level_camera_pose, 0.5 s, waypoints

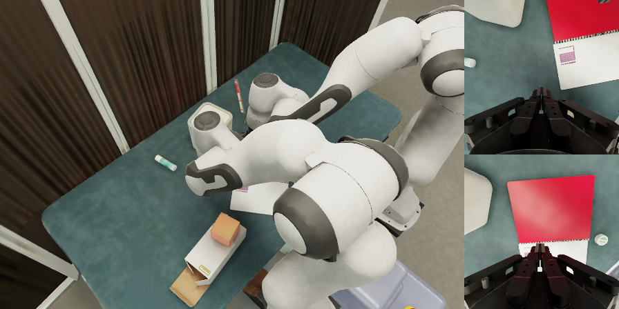R 91 973 623, -2 100 -8, 98 0 -22, 1. L -50 959 507, 3 100 4, 94 -2 -35, 1. Camera 1107, 0 85 53, 100 0 0
R523743406498600492598500478001 L487740377503600504594498465001

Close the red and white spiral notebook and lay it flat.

R537758437498599485600501494000 L523757389502600507600499493000
